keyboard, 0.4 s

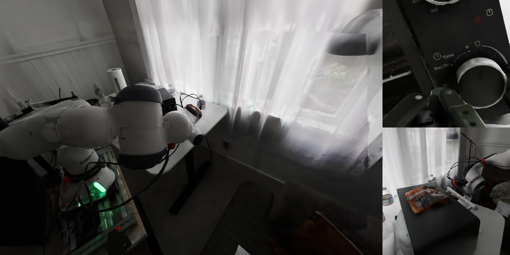R -155 590 854, -46 18 87, 86 34 39, 42. Camera 657, -4 62 78, 100 7 0

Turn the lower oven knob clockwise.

> k9 e3 j17 x41
